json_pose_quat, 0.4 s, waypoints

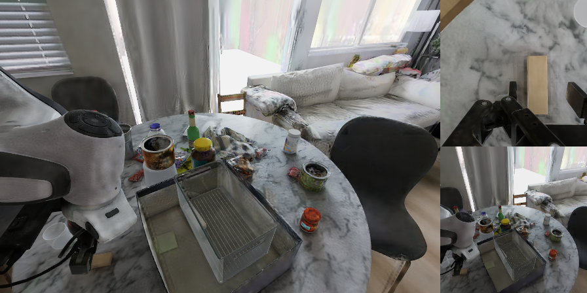R 320 -96 46, -24 24 -94, 71 71 0, 56. Camera 298 -462 504, 67 46 -58, 57 -82 1
{"arm": {"position": [0.320, -0.096, 0.046], "rotation": [0.160, -0.377, -0.910, -0.065], "gripper": 0.056}}

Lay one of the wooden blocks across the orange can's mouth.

{"arm": {"position": [0.320, -0.094, 0.018], "rotation": [0.160, -0.372, -0.912, -0.065]}}
